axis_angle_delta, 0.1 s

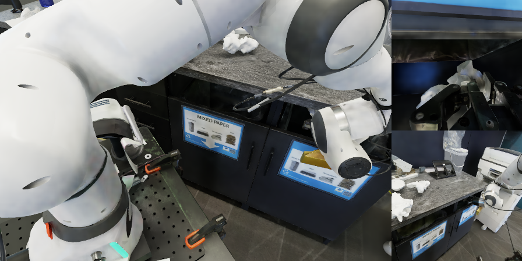R 753 58 -132, 65 66 -38, -70 71 5, 18. Camera 55 -263 436, 35 62 -70, 87 -49 0

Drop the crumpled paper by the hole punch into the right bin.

position: 0.0 0.0 0.0; gripper: 0.6
